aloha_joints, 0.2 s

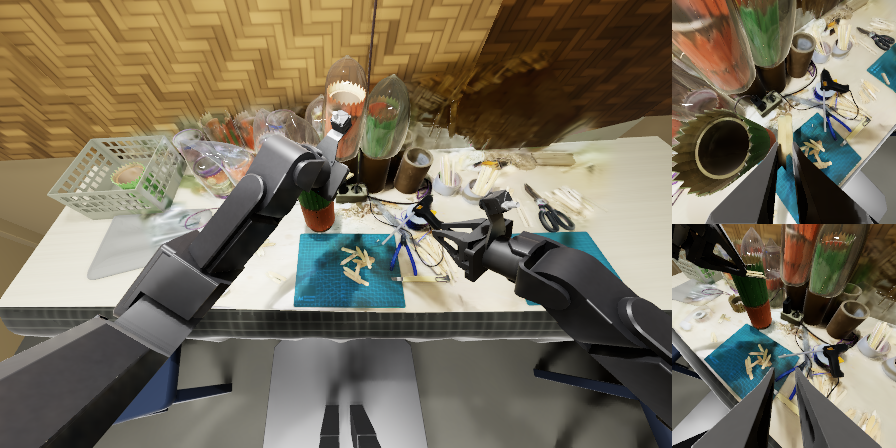R joints 13 46 18 -133 -37 -7 41, 416 -180 255, 70 48 -53, 57 -82 0, 23. L joints 29 -16 -40 112 29 10 -80, 541 20 270, 51 -43 -75, -65 -76 -1, 16. Torso joints 40. Base. Camera 221 26 614, 51 0 -86, -1 -100 0
[0.500, -0.277, -0.693, 1.952, 0.502, 0.166, -1.395, 0.16, 0.221, 0.808, 0.310, -2.329, -0.640, -0.116, 0.717, 0.23, 0.040, 0.000, 0.000, 0.000]

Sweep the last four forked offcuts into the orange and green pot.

[0.566, -0.293, -0.666, 1.953, 0.610, 0.164, -1.381, 0.00, 0.221, 0.808, 0.310, -2.329, -0.640, -0.116, 0.717, 0.24, 0.040, 0.000, 0.000, 0.000]
